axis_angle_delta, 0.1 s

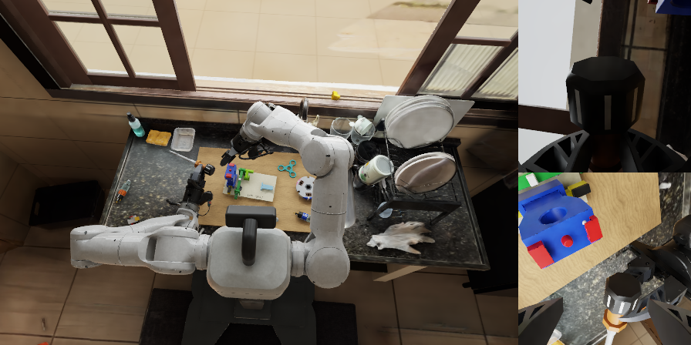R 403 130 212, -23 56 -80, -82 33 47, 62. L 390 229 160, 98 -15 12, 11 -12 -99, 23. Camera -178 -25 1209, 47 2 -88, 6 -100 1

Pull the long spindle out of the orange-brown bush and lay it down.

right position: -0.2 0.6 -0.2; rotation: 0.74 0.67 0.08 0.6; gripper: 6.3
left position: 0.1 -0.4 0.1; rotation: -0.31 -0.78 0.55 1.9; gripper: 0.0
